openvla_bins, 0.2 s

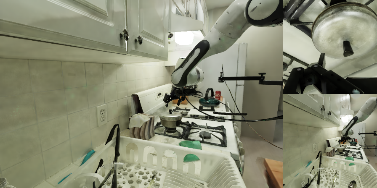R 214 85 955, -11 85 52, -95 7 -31, 89. Camera 401, -2 -99 -17

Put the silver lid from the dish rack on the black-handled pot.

133 120 114 128 128 128 255
